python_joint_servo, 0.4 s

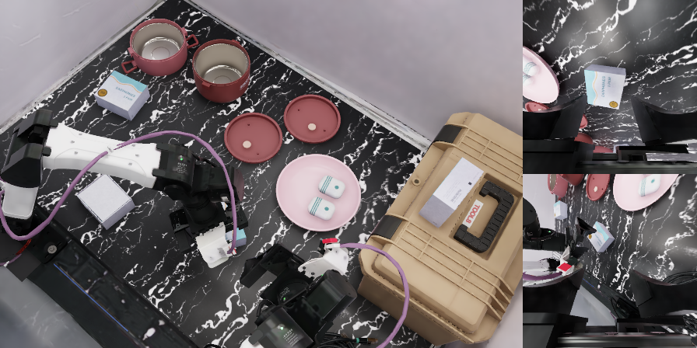R joints -8 55 50 -48 -42 4, 222 -219 188, 53 59 -61, 24 -79 -56, 92. L joints -53 115 95 -55 12 65, 254 -40 86, -1 -34 -94, -87 46 -16, 91. Camera -17 -356 1131, 37 27 -89, 63 -77 3
right.servo_j([-0.146, 0.955, 0.868, -0.836, -0.736, 0.074])
right.gripper.move(0.092)
left.servo_j([-0.931, 2.001, 1.659, -0.966, 0.208, 1.134])
left.gripper.move(0.091)

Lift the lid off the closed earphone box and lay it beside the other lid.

left.servo_j([-0.938, 1.998, 1.656, -0.951, 0.188, 1.138])
left.gripper.move(0.092)
